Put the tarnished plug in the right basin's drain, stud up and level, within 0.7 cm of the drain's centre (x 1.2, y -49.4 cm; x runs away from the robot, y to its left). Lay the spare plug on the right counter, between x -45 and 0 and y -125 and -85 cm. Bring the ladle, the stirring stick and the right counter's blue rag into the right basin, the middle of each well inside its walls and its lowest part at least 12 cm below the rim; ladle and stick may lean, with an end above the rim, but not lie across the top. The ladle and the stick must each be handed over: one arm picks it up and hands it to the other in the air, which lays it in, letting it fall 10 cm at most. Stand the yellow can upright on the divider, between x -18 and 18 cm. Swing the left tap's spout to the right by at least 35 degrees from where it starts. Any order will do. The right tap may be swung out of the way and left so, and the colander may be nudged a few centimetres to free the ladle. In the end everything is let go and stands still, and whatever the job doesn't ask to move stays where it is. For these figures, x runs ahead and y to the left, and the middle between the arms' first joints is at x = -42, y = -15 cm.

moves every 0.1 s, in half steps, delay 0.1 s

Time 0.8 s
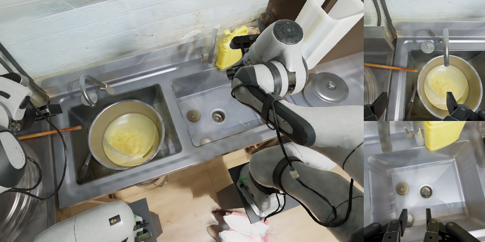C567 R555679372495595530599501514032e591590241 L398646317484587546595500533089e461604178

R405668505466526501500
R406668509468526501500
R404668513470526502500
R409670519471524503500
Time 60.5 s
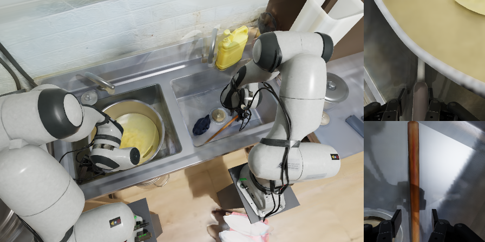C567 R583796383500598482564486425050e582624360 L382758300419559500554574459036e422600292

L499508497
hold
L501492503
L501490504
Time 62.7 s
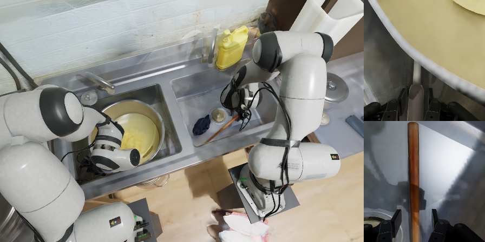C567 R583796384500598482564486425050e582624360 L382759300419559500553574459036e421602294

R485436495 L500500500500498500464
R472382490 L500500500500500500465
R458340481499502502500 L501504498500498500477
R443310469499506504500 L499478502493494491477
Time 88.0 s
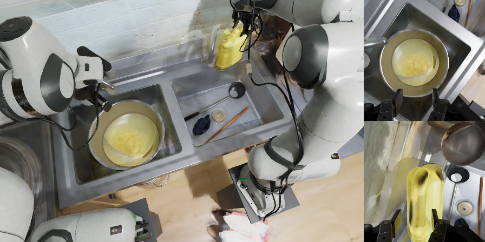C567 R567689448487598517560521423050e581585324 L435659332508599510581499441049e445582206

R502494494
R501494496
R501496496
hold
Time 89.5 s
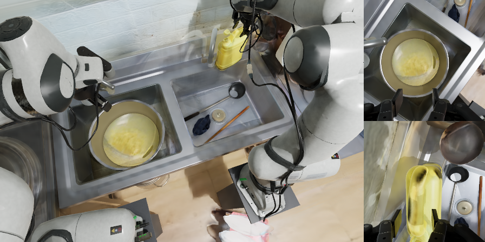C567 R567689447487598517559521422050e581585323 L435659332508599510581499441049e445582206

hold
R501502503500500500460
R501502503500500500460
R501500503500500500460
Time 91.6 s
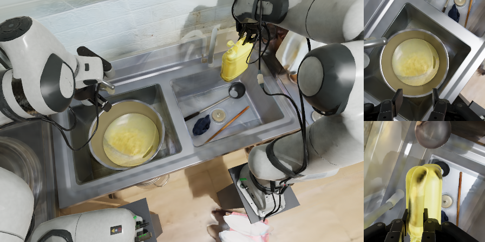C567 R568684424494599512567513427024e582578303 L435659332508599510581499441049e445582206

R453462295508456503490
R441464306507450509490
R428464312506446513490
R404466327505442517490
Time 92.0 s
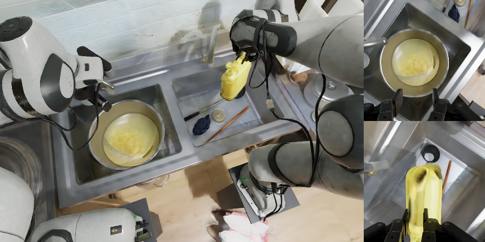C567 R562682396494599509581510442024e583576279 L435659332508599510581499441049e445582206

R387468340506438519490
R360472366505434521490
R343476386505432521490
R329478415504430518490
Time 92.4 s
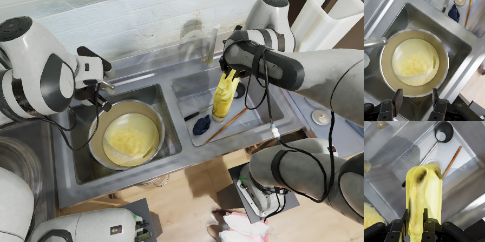C567 R547682374489599504594512467024e588579262 L435659332508599510581499441049e445582206

R321480435503430516490
R317482449501430515490
R311484464499432515490
R316490476499434516490
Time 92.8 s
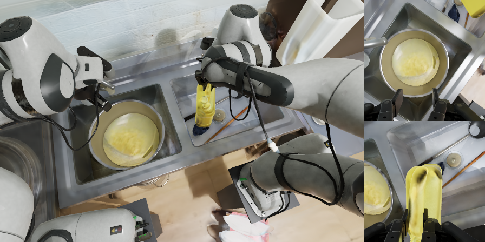C567 R524682362486599500599514500024e590579264 L435659332508599510581499441049e445582206

R319494484497438516490
R364512495497456516490
R408526502497472514490
R447524507499484515490
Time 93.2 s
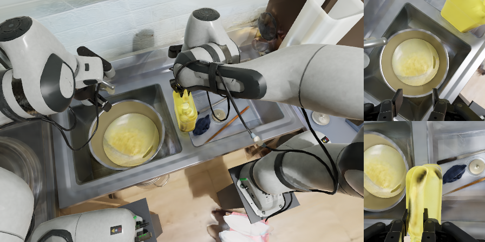C567 R502685358486599494595515527024e585576275 L435659332508599510581499441049e445582206

R470514507499492515490
R500500500500500500490
R500500500
hold
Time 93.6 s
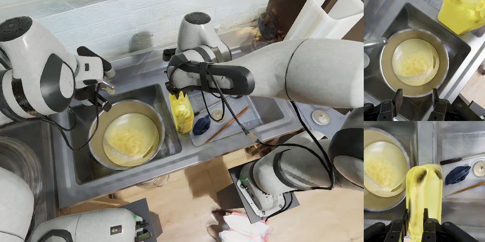C567 R499689358487599493595515529024e581576280 L435659332508599510581499441049e445582206

hold
R500492500
R498486499
R494484498500498506490
R492482497501498509490
R489484496502496513490
R487484495501496515490
R485486495501496515490
R485488495501496515490
R487492495501496515490
R487494495501496515490
R487496493501496515490
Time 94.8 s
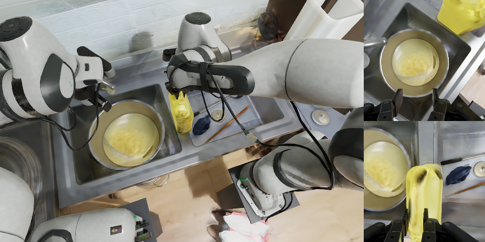C567 R499689358486599493594516529024e581576280 L435659332508599510581499441049e445582206

R487500493502496513490
R489502494502496513490
R489504494502496513490
R489508494502496513490
R489510494502496513490
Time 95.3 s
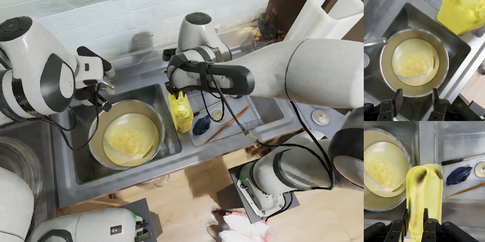C567 R499689358485599493594516529024e581576280 L435659332508599510581499441049e445582206

R489510494502496513490
R492508493500496513490
R492508493500496511490
R492508493500496511490
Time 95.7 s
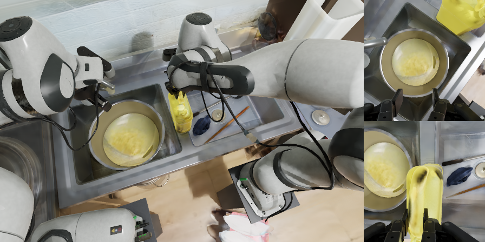C567 R499689358485599493594517530024e581576280 L435659332508599510581499441049e445582206

R492508493500496511490
R494508494500496511490
R496508494501496509490
R496508492501496509490
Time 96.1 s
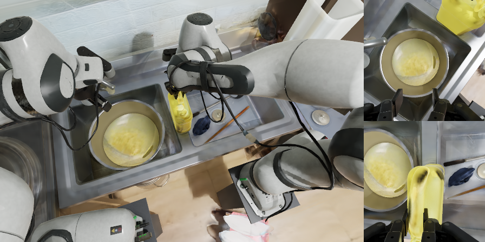C567 R498689358483598493594518530024e581576280 L435659332508599510581499441049e445582206

R498508493502498507490
R498508493502498507490
R498508493502498507490
R498508493502498507490
R498498493502498507490
R500488494502498507490
R499482496501498509490
R499476496500498513490
R499476496500498513490
R498474495500498511490
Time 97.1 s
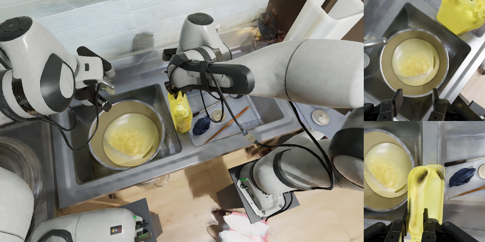C567 R498689359482598493593519530024e582576280 L435659332508599510581499441049e445582206

R496474492501498509490
R495476490501496509490
R495474490501496509490
R495474490501496509490
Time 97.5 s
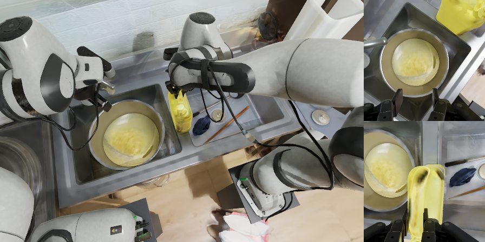C567 R498689359482598492593520530024e582576280 L435659332508599510581499441049e445582206

R496474492501498509490
R498476493502500507490
R499482496
R501490496
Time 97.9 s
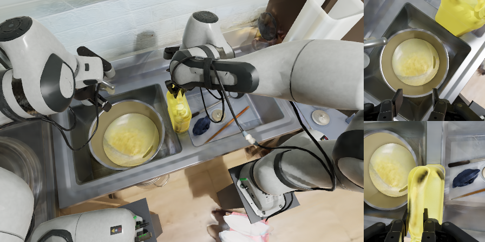C567 R497686358478597492592523531024e583576279 L435659332508599510581499441049e445582206

hold
hold
R499504502
R499504504
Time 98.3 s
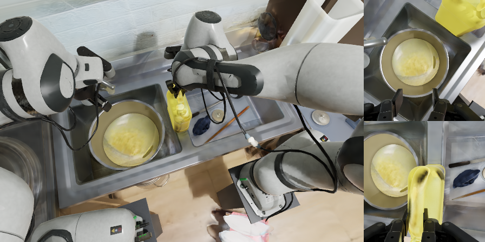C567 R498685357477597493592524531024e585576277 L435659332508599510581499441049e445582206

R499502504
R497502503
R495506502
R493510502
R493514502
R493520502
R493522502
R492522504
R492520506
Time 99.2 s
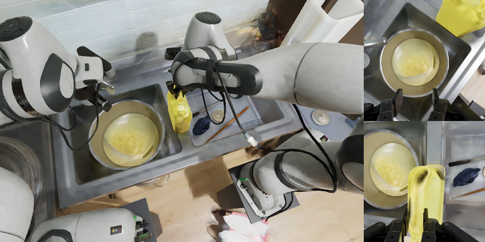C567 R498687357478597492592524531024e584576277 L435659332508599510581499441049e445582206

R491518507
R491516507
R491516507
R491514507
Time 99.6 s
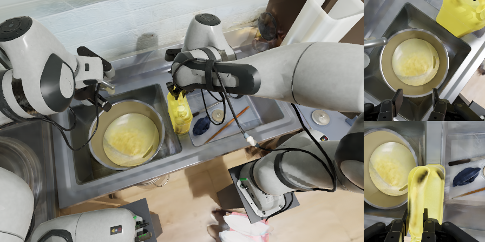C567 R498688357478597492592524531024e584576278 L435659332508599510581499441049e445582206

R491512507
R490510505
R490510505
R492508506
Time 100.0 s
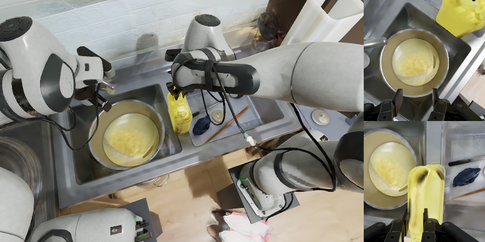C567 R498689357478597492592524531024e584576279 L435659332508599510581499441049e445582206

R495508502
R496504501
R497504501
R497504501
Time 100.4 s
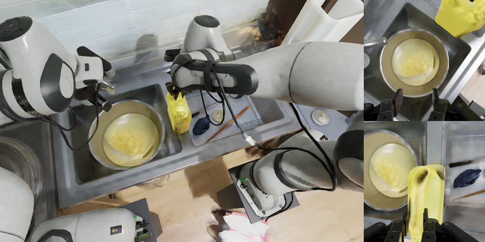C567 R497689358477597493592524531024e583576279 L435659332508599510581499441049e445582206

R497504501
R499504502
R500504500
R500504500
R500504500
R502504501
R502504501
R502504501
R502504501
R502504501
R502504501
R502504501
R502504501
R502504501498500499536
R502504501498500499536
R502504501498500499536
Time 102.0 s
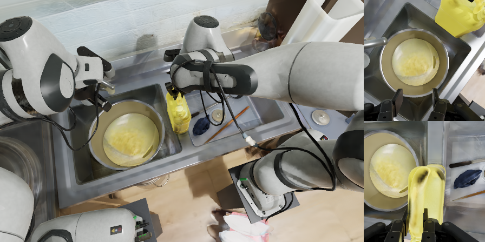C567 R497689358477597493592524531027e583576279 L435659332508599510581499441049e445582206

R502502501500500500529
R502496501500498500517
R503492499
R503492499
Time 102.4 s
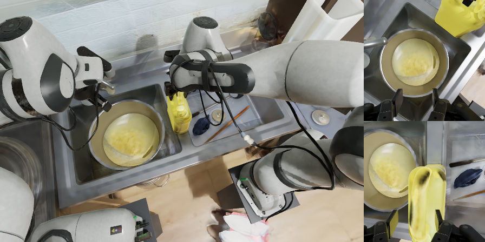C567 R497691358477597492592524530060e582576280 L435659332508599510581499441049e445582206

R505494498
R506494496
R506496496
R506496496
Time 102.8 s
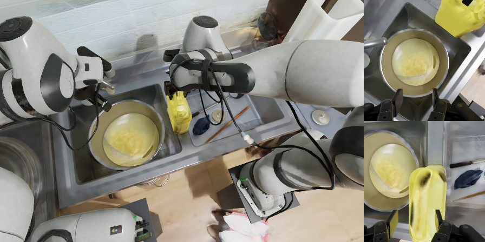C567 R496690358477597492592524531060e582576280 L435659332508599510581499441049e445582206

R506496496
R506496496
R511466498
R516436501
R538402511
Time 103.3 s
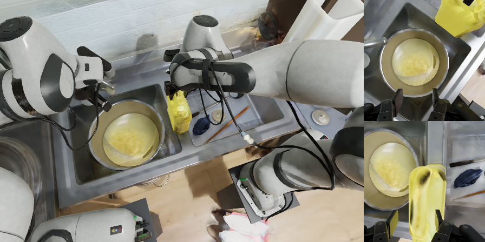C567 R497689358477597491592524531060e583576279 L435659332508599510581499441049e445582206

R561380519
R599382532
R627392544505502498500
R623418543505502498500
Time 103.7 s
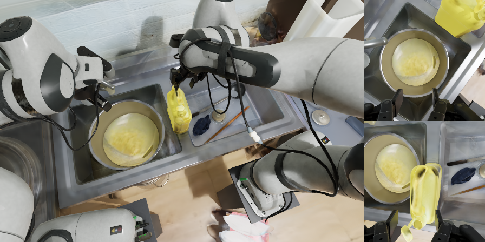C567 R505672360476597490591526531060e588577272 L435659332508599510581499441049e445582206

R610440538504502495500
R570470524504500495500
R537490515502500494500
R516504510503498492500
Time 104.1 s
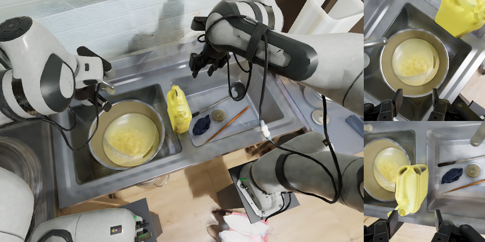C567 R519661365475596492591527530060e593579266 L435659332508599510581499441049e445582206

R510508508503498492500
R509508510503498492500
R507508509503500492500
R506506508
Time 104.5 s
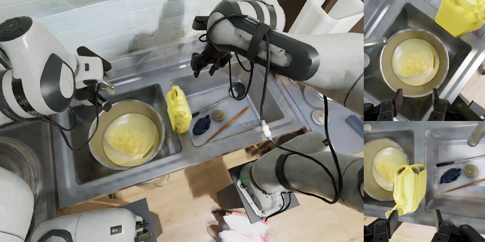C567 R521661365476597492592525531060e593579265 L435659332508599510581499441049e445582206

R500506506
R496504505
R494504504
R494502504
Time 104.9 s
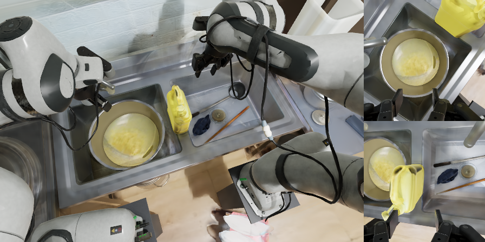C567 R522662365478597493592523532060e593579265 L435659332508599510581499441049e445582206

R494502504
R496500505
R498500506
R499500504
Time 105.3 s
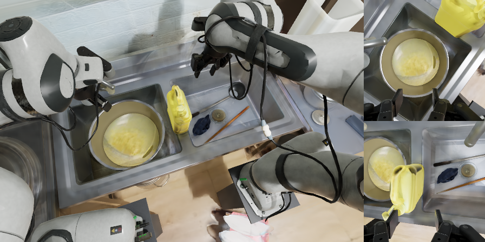C567 R521662365478597492592523531060e593578266 L435659332508599510581499441049e445582206

hold
hold
hold
hold
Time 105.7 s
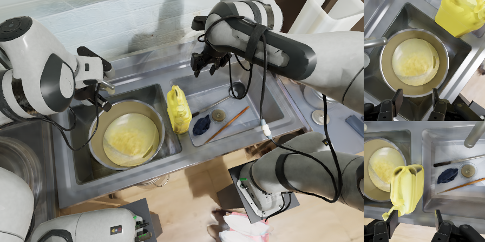C567 R521662366478597492592523531060e593578267 L435659332508599510581499441049e445582206

hold
hold
hold
hold
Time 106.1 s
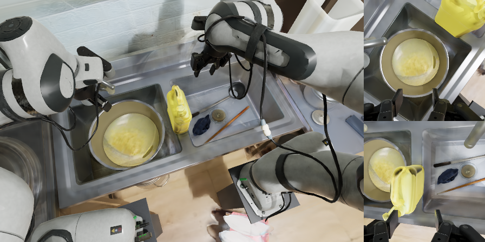C567 R521662366478597493592523531060e593578267 L435659332508599510581499441049e445582206

hold
hold
hold
hold
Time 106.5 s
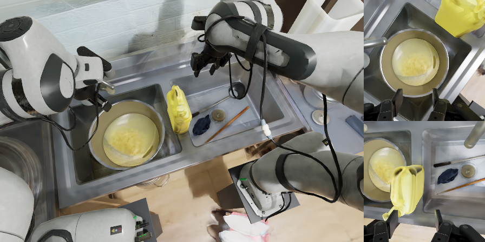C567 R521662366478597493592523531060e593578267 L435659332508599510581499441049e445582206

hold
hold
hold
hold
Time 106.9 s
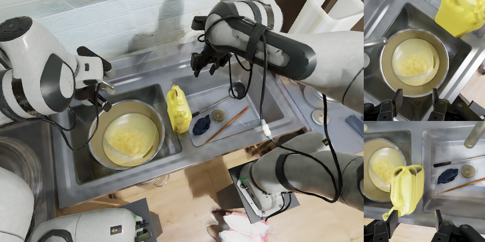C567 R521662366478597493592523531060e593578267 L435659332508599510581499441049e445582206

done
